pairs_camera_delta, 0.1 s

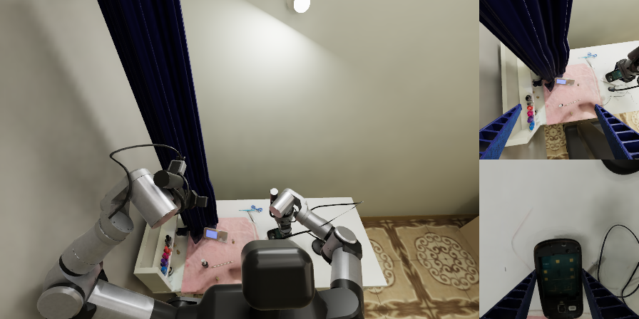R 218 371 1203, 17 65 74, 22 71 -67, 62. L -175 132 774, 8 14 99, 99 8 -9, 103. Camera 1184, -1 -68 -73

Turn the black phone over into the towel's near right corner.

R: position x=-2 y=-22 z=-7 rotation rx=+0.4 ry=+0.1 rz=+0.2 grip=-17
